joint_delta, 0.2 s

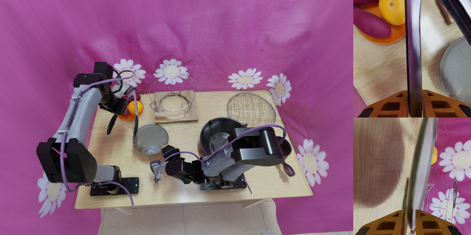R joints 88 76 7 37 51 -63, 136 17 78, 79 51 -34, 30 17 94, 6. L joints -4 76 74 -72 6 22, 268 194 205, 27 -12 -96, -44 -90 -1, 8. Camera -199 -13 848, 54 -4 -84, -5 -100 1

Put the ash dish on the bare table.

R519505524382499565494 L500500500500500500492
